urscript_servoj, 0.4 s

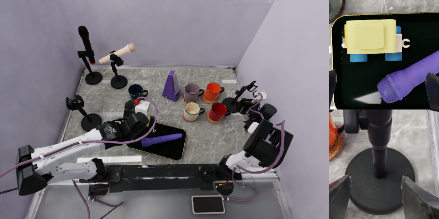R joints -38 89 31 40 -40 -10, 364 -462 121, 97 4 -22, 4 -100 -1, 52. L joints -60 65 51 -36 -30 -30, 203 94 168, 72 -24 -65, -31 -95 1, 88. Camera -124 7 858, 51 -3 -86, -2 -100 2
servoj([-0.6686, 1.5452, 0.5443, 0.6911, -0.6944, -0.1723]) # right
rq_move(105) # right
servoj([-1.0527, 1.1270, 0.8842, -0.6274, -0.5281, -0.5287]) # left
rq_move(2) # left

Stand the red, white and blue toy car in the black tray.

rq_move(107) # right
servoj([-1.0510, 1.1420, 0.9958, -0.7481, -0.5468, -0.5480]) # left
rq_move(1) # left
